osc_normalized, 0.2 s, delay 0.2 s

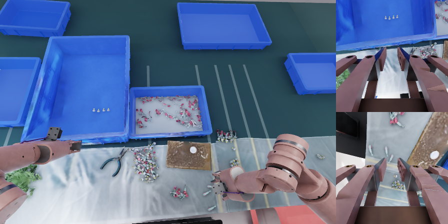R 406 -114 89, 2 4 -100, 97 26 3, 25. L 556 364 190, 37 -3 -93, -9 -100 0, 25. Camera 388 105 755, 43 -8 -90, -6 -100 6

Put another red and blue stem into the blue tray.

[-0.021, 0.023, -0.109, 0.002, 0.001, -0.006, 0.36, 0.000, 0.000, 0.000, 0.000, 0.000, 0.000, 0.36]
